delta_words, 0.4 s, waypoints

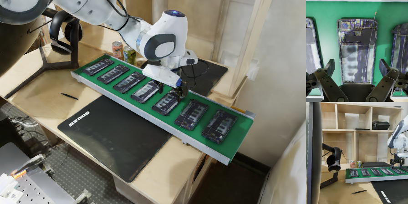R 65 573 666, 0 100 0, 79 0 -61, 88. Camera 646, -1 67 74, 100 1 0

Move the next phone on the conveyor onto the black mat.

R right 47 up 14 near 47 ccw 2 open 1
